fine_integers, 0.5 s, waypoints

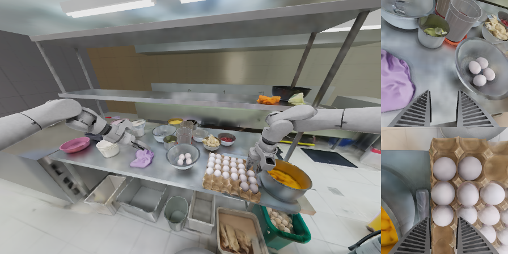R 486 -338 121, 19 -5 -98, 27 96 0, 45. L 589 313 199, 42 -44 -79, -33 -89 31, 45. Base. Camera 46 25 631, 89 0 -46, 0 -100 0
48569,-33827,12066,4092,29184,-336,4546,58926,31284,19887,26230,-3478,7032,4461,0,0,0

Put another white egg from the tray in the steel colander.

49088,-34172,10378,4337,29053,-446,4489,58947,31289,19869,26230,-3475,7035,4502,-1,-2,-1
